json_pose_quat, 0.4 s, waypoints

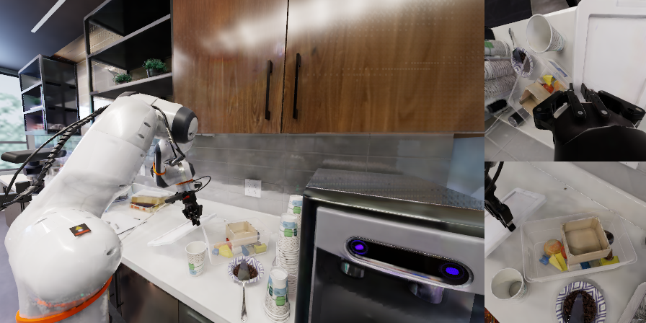R 519 235 139, 1 -39 -92, -5 92 -39, 21. Camera -71 -410 558, 84 53 -10, 53 -85 2
{"arm": {"position": [0.519, 0.235, 0.139], "rotation": [0.001, -0.026, 0.980, -0.197], "gripper": 0.021}}

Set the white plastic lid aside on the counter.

{"arm": {"position": [0.615, 0.289, 0.122], "rotation": [-0.001, -0.023, 0.999, -0.049], "gripper": 0.000}}
